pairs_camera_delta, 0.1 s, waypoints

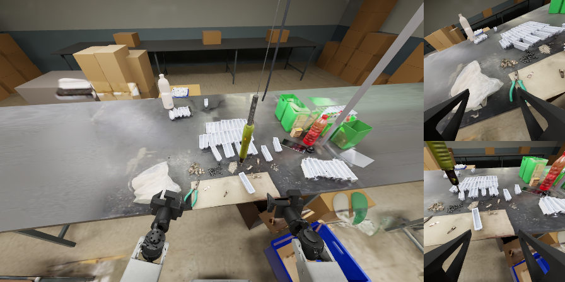R 299 244 638, -2 -38 93, 100 1 2, 89. L -182 245 641, 1 -38 92, 95 30 11, 89. Base. Camera 804, 0 -71 -70

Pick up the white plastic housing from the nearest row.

R: position x=+0 y=+0 z=+0 rotation rx=+0.1 ry=-0.1 rz=+0.0 | L: position x=+0 y=+0 z=+0 rotation rx=+0.0 ry=+0.0 rz=+0.0 | base forward=+18 left=+9 turn_left=+0.0
